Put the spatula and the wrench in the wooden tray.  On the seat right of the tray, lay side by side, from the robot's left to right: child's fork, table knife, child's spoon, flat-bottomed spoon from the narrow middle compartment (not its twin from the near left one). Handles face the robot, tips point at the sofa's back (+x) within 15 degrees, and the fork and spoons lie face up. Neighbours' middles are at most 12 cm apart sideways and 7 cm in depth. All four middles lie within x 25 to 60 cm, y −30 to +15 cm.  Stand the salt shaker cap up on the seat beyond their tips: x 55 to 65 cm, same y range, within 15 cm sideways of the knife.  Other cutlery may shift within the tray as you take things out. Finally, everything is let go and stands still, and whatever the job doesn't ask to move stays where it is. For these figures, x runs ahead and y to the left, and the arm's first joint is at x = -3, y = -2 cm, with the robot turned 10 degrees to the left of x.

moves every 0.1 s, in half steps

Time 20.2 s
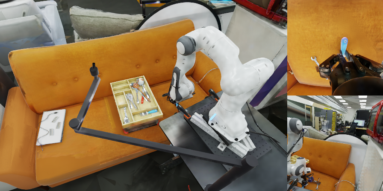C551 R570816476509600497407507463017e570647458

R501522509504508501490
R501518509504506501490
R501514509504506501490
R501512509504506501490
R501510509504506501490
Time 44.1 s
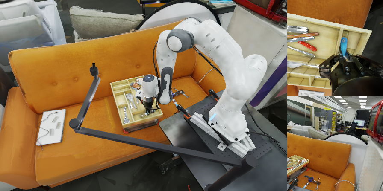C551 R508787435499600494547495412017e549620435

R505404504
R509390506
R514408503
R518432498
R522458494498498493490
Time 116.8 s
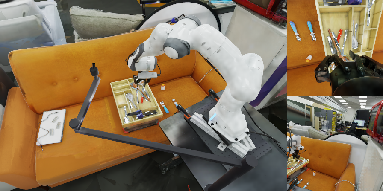C551 R494770486488599489403486481051e543621427

R475508486508514484500
R480512492506512485500
R481514495505510487500
R480514496504508489500
R477514498504506491500
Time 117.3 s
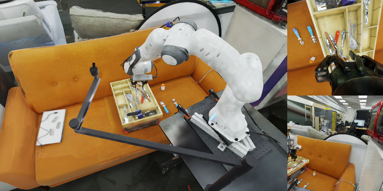C551 R491770483495600492401495489051e539622420

R478514496502506490500
R478514496502506490500
R477514498504504491500
R481514499503502493500
R487512501
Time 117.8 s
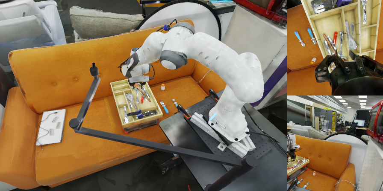C551 R488771482500600494400499494051e537624417

R490512503
R493510506
R493508506
R492508503
R493508502
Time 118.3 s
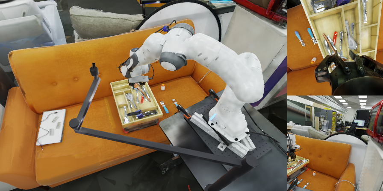C551 R488771482501600494400500493051e537626416

R495506502
R497504501
hold
hold
hold
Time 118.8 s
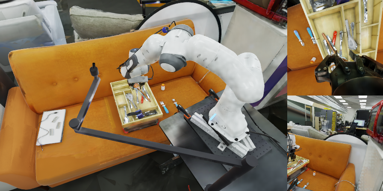C551 R487772483501600494400501493051e536627416

hold
R501516498499500502469
R500534496499498502469
R500550494499498502472
R498562495499498504482
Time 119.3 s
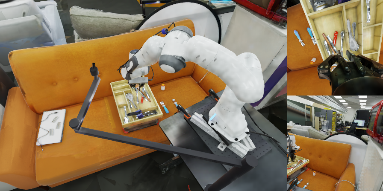C551 R488776482503600494400502492024e536630416

R494564498500498504492
R490560503500500506500
R488554504502500507500
R485546505501502509500
R484538507501502509500
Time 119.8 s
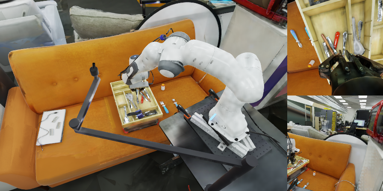C551 R489785481504600494401503490021e535637417

R484532507501502509500
R484528507501504509500
R485526505501504509500
R486526503501504509500
R488522504501504509500
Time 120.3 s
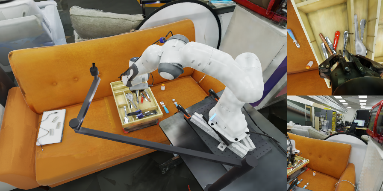C551 R489789481504600494401503490021e535641418

R488520504499504508500
R487518506499504508500
R487514506499504508500
R488512504499504508500
R490512503499504508500
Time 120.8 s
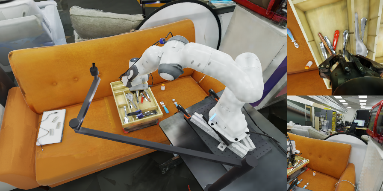C551 R489791481504600494401503490020e536642418

R491510501499504508500
R491510501499504508500
R491510501499504508500
R494510500500504506500
R496510500
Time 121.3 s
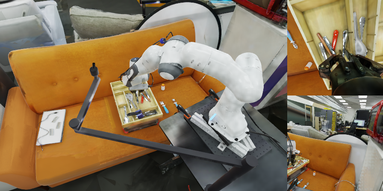C551 R488791481502600494400501492020e536643419

R496510499
R497508501
R497502503
R500500500500500500500
hold
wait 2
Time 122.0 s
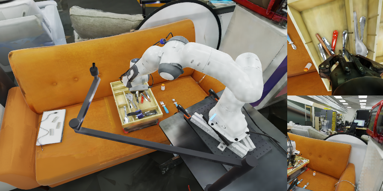C551 R488792481501600494400501492020e536643419

R500500500500500500479
R500500500500500500479
R501500498500500500482
R501500498500500500487
R501500498500500500487
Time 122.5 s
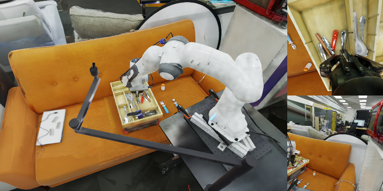C551 R488792481501600494400500492012e536643420

R501500498500500500487
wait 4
R502484490488500497490
R502468484477500498490
R504452474467500498490
R505438472460500497490
R502422467454498497490
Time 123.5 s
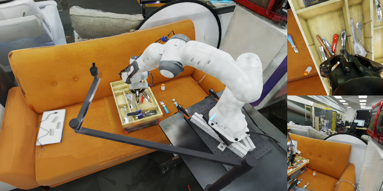C551 R488790477502598481400501494012e537642423

R503414460449498497490
R504418446458496497490
R505428433467496498490
R505444444480496496490
R511448440491494494490
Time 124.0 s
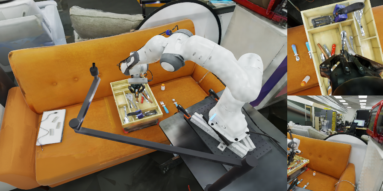C551 R487782469501592460400499494012e540638427

R518448443498496495490
R523446442502496494490
R522450455504496495490
R524434456519498497490
R524420456530498499490
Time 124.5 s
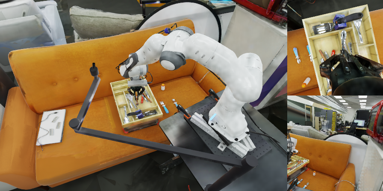C551 R487779462502593464400500492012e538631422

R524426460526500499490
R526434465516500498490
R530446479508502497490
R532460495
R527466502
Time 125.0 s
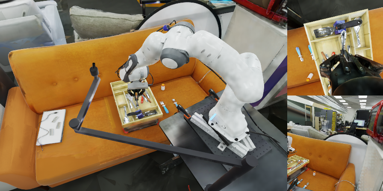C551 R488773457502596473400500491012e537621415

R521470502
R514472497
R509480493
R506490491
R502498494
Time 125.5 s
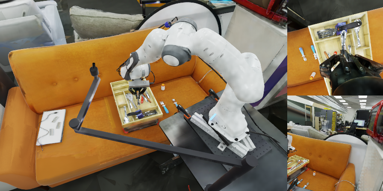C551 R490769457502596473400500493012e538617414

R501504498
R499506502
R498506506
R498506506
R498506506
R499506504
R497506503
R497506503
R497506503
R527506508502496501490
R556506516504494501490
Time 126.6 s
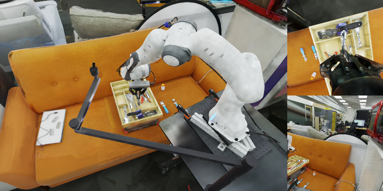C551 R491769457503596474400501493012e538617414

R583504519504492501490
R578498514504494501490
R582490511503494503490
R583482507502492505490
R592476506503492508490
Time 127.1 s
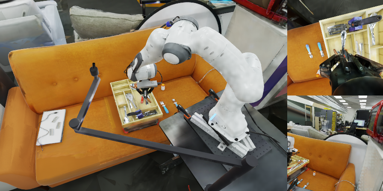C551 R506773462506597478401503489012e539616416

R577474500502492507490
R580474499502492507490
R582474500502492507490
R590474501503492508490
R574476497502494507490
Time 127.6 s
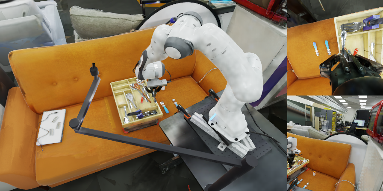C551 R521773465506598481401503486012e542612419

R577476496503494508490e541450533
R578476498503492508490e544452536
R588476500503492508490
R574474499502492507490
R574482499503492508490
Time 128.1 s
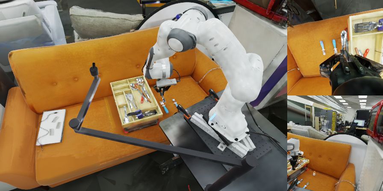C551 R536773468506598483402503483012e547609425

R574492499505490509490
R582500500505490509490
R567500498503490508490
R560518500504490506490
R552536503506490507490
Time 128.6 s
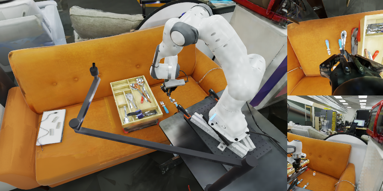C551 R549776470504599486402501479012e552609433

R554556504509488506490
R547552501507490503490
R535568503506490502490
R519578505507490503490
R510592508509490504490e531590568
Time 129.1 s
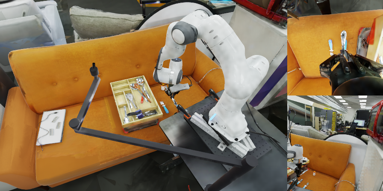C551 R556786470504599490403501474012e556617442

R508580507507492503490
R508586507506492502490
R508590512507492503490
R506596513507490503490
R503580510507492503490
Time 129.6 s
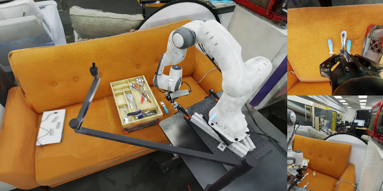C551 R558801470503600493404501471012e561632450

R505578510506492502490
R502568511506492502490
R500562511506492502490
R498554510506492502490
R499538508506492502490
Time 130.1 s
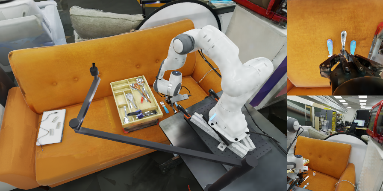C551 R558812470502600494405500470012e563644454

R499530508504494501490
R500526506504494501490
R500522506504494501490
R500522506502494501490
R500522504502494501490
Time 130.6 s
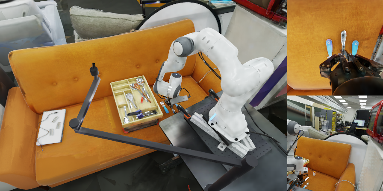C551 R558817471502600495405500470012e564649454

R500524504503494499490
R501522503503494499490
R501516503503494499490e504518500
R501510503503494499490
R503506503
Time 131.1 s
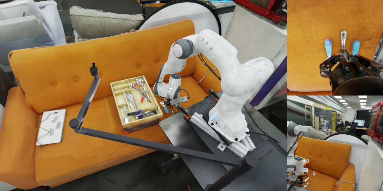C551 R558820471501600495405500469012e565652454

R506502502
R507502503
R506500502
R504500500
hold
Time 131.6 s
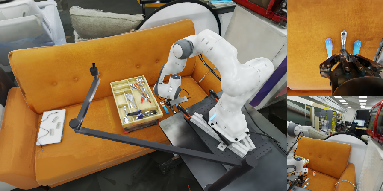C551 R558820471502600496405501468012e565652454

hold
hold
hold
hold
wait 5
R501498498500500500514
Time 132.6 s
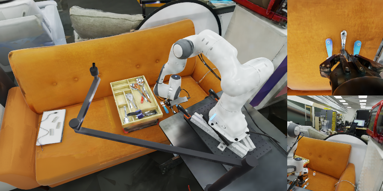C551 R558820471502600496405501468012e565652454

R501498498500500500513
R500498500500500500513
R501498503500498500505
hold
hold
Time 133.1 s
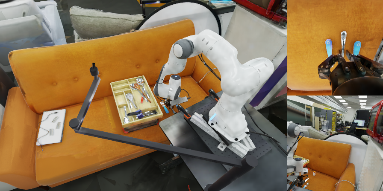C551 R558820471502600496405501467025e565651454

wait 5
R501470503
R499440504
R497398501
R497364497
R497340490496502500500
R500328485495504502500
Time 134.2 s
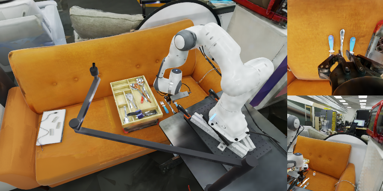C551 R558804474502600498406501467025e565637454

R483328476493504502500e484322447
R470330471493502502500
R448360467494504500500
R430390464494504498500
R420418464
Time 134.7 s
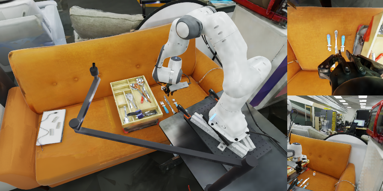C551 R550779473500600496406499467025e560612443

R412448468
R408470472
R405484478
R401492485
R396498492
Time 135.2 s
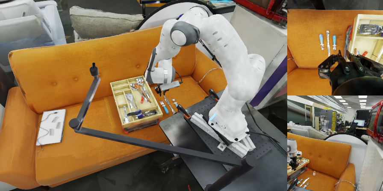C551 R534773468502600496406500467025e550608429

R391500492
R391506494
R391510494497504501500e462532459
R391516494e463538464
R391520494
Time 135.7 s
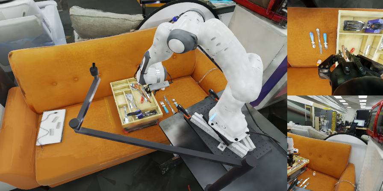C551 R515771466500600495406498467025e544609420

R391520494
R389520493
R387520492
R391520492
R402520494
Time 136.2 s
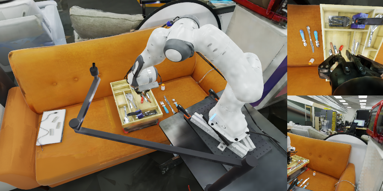C551 R497771464499600495406498467025e540614415

R416522495
R434530498
R449538497
R460542497
R465540497
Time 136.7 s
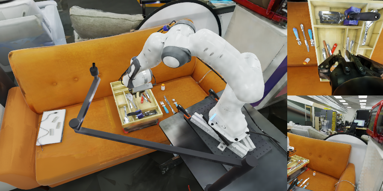C551 R489774464499600495405498468025e537619413

R467538496
R468534494
R469532492
R469530492e491538501
R471526491e491534501
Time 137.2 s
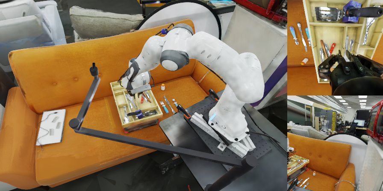C551 R486777465500600495405498467025e536623413

R474522490
R477520489
R480516490
R481516488
R481514488
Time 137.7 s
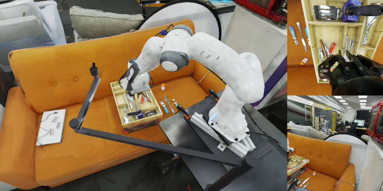C551 R485778465500600496405499467025e536624413

R483514489
R484514492
R490512494
R494508498
hold
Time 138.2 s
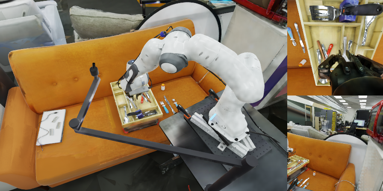C551 R483780463501600494405499468025e535627413

hold
R500496500
R502496501
R503496499
R503496499
R503496499
R503496499
R503496499
R503496499
R505506498498502499500
R507518494
R507528494
R504540495
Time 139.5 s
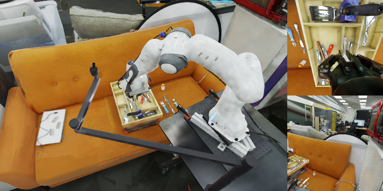C551 R484782463501600494405499469025e535628413

R503542497
R500540500
R500532506
R503524510502502505500
R504518512502502507500
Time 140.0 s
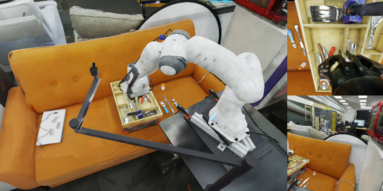C551 R486786462503600493405501469025e535631414

R504516512502502507500
R503520510502500507500
R500526506
R500532504
R500536504
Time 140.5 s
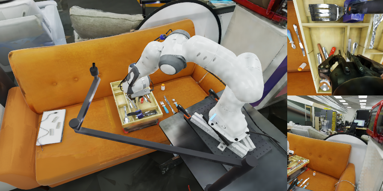C551 R487787462502600493405500470025e535631415

R500534506
R497530507
R494526509
R493520508
R491516507
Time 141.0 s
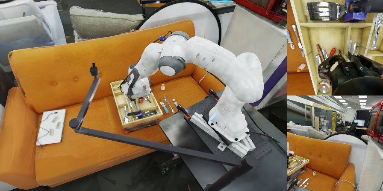C551 R487789462502600493405500470025e535633415

R485514505
R481510505
R475510503
R478510502
R483512500
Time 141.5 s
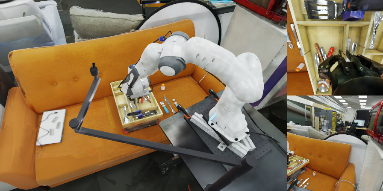C551 R485789462501600493405499469025e535634415

R489514500
R492514499
R494512500
R494508500
R496506500
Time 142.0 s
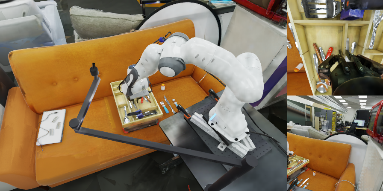C551 R484790462500600493405498469025e535635415

R497506501
R500506500
R500506500
R500506500
R502506501
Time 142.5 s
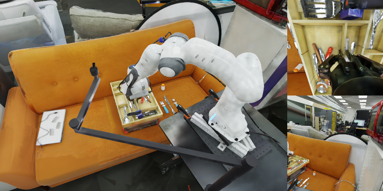C551 R484790462500600493405498469025e535635415

R502506501
R502504501
R502504501
R502504501
R502504501
R504496501
R504486501
R511486504
R520484508
R525484508
R531486510
R529488507
R528490505
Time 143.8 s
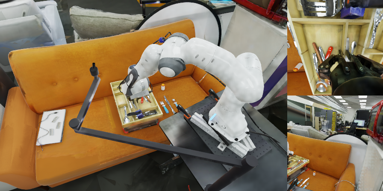C551 R484790463499600494405497469025e535635415

R528494505
R526500504
R527502502
R525506501
R525506501
R525508501
R525508501
R525508501
R525508501
R525508501
R525508501
R525508501
R525508501
R525508501
R525508501
R525508501
R525508501
R525508501
R525508501
R519506501499500497509
R511506500499500497509
R505504498499500497508
R500502496
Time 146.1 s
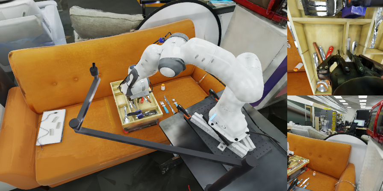C551 R484790463499600495405497469035e535635415

R496502494
R492502493
R488502491
R488502491
R493502491
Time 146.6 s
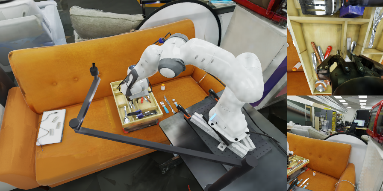C551 R482790463498600495405497468035e534636415

R497502492
R500502494498502495500
R502502494498502495500
R503502493498502495500
R503502493498502495500
R503502493498504495500
R503502493498504495500
R503502493498502495500
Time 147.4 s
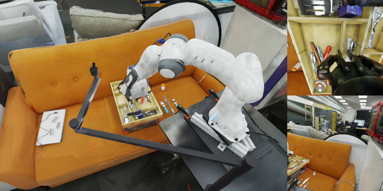C551 R482790463498600495405497469035e534636414

R502502494
R504502495
R504502495
R504502495
R504480495
R503456497
R505434498
R505412498
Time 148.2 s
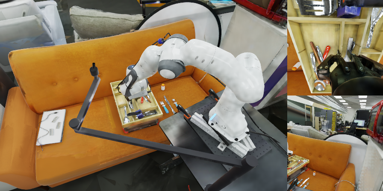C551 R481789463499600495405497468035e534635413

R508410475501502498500
R509416454503504499500
R511426440504504500500
R510438446
R508444447504504501500
